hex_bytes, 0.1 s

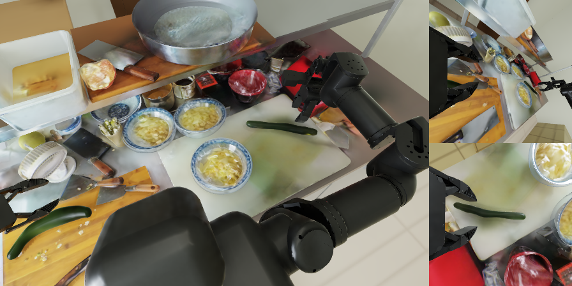R 317 701 599, -14 99 1, 4 -1 100, 68. L -458 618 246, 50 53 68, 53 43 -73, 54. Camera 819, 0 83 55, 100 0 0

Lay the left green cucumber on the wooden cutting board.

8097F88168057F580748E8008008008008008006E7
